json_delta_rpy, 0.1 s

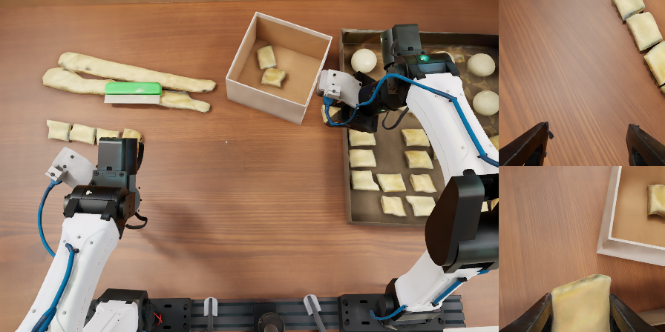R 381 -143 141, 11 53 -84, 98 -20 1, 36. L 243 329 126, 32 55 -77, 85 -53 -2, 52. Camera 38 27 919, 29 0 -96, -2 -100 -1

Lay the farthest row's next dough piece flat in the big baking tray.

{"right": {"position": {"x": 0.7, "y": -13.3, "z": -4.7}, "rotation": {"roll": 0.0, "pitch": -0.1, "yaw": 0.2}, "grip": 0.37}, "left": {"grip": 0.56}}
